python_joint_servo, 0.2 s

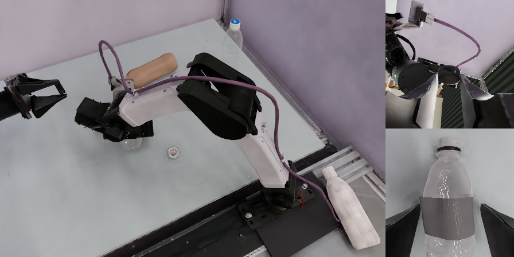R joints 47 122 83 -32 42 60, 373 -43 28, 67 -28 -69, -37 -93 2, 85. L joints -6 114 67 44 78 -113, 395 90 239, 11 -99 0, 42 4 90, 29. Camera -119 -2 700, 50 -25 -83, -44 -90 0
right.servo_j([0.812, 2.123, 1.453, -0.551, 0.730, 1.048])
right.gripper.move(0.085)
left.servo_j([-0.099, 1.983, 1.172, 0.764, 1.356, -1.970])
left.gripper.move(0.029)

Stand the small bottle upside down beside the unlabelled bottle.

right.servo_j([0.812, 2.123, 1.453, -0.551, 0.732, 1.049])
right.gripper.move(0.082)
left.gripper.move(0.000)
